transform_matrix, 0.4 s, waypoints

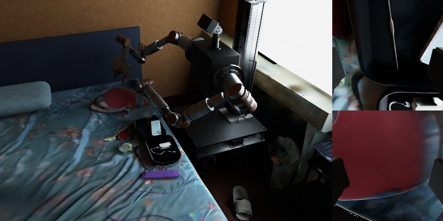R 467 -455 205, 27 2 -96, 59 -79 15, 72. L 438 5 106, -1 0 -100, -100 -3 1, 72. Camera 821 1538 1290, -28 -78 -56, -94 34 0
right matrix: 0.758 0.593 0.273 0.467 0.610 -0.792 0.024 -0.455 0.231 0.148 -0.962 0.205; gripper: 0.072
left matrix: 0.028 -1.000 -0.006 0.438 -1.000 -0.028 -0.003 0.005 0.003 0.006 -1.000 0.106; gripper: 0.072

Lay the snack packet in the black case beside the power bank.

left matrix: -0.037 -0.999 -0.005 0.455 -0.999 0.037 -0.003 0.021 0.003 0.005 -1.000 0.118
